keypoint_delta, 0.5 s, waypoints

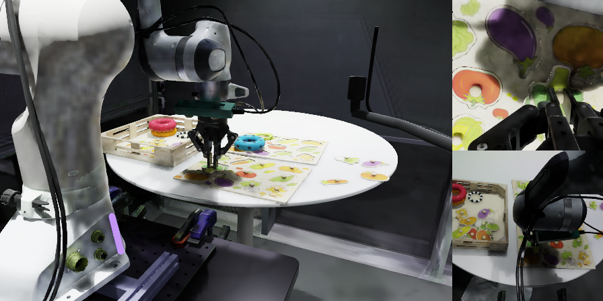R -37 347 886, -2 100 -3, -96 -1 28, 13. Camera 371, 0 33 94, 100 0 0

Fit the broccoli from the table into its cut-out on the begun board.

R506504510493500510517501502
